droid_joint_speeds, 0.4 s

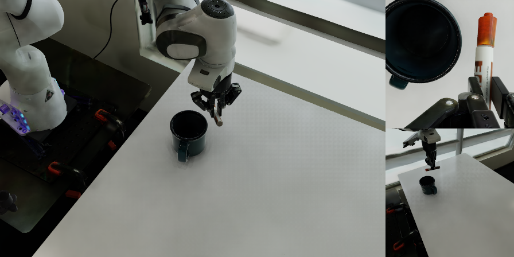R joints -30 10 49 -138 -13 145 73, 473 179 165, 1 1 -100, 70 71 2, 16. Camera 831 -568 1214, -29 51 -81, 87 50 0

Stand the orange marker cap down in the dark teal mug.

[0.09, -0.25, -0.06, -0.21, 0.06, 0.10, -0.02, 1.00]
